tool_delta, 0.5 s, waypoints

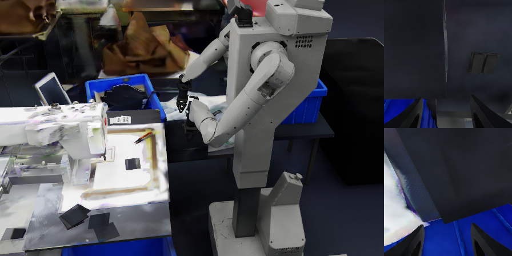R -70 1319 2136, -11 99 -10, -12 -11 -99, 51. L -26 1352 1878, -18 98 -3, 17 0 -98, 51. Base. Head -8 55. Camera 1540, 0 56 83, 100 0 0

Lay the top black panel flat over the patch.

R502484518505495477502 L500500500500500500501 B500500500
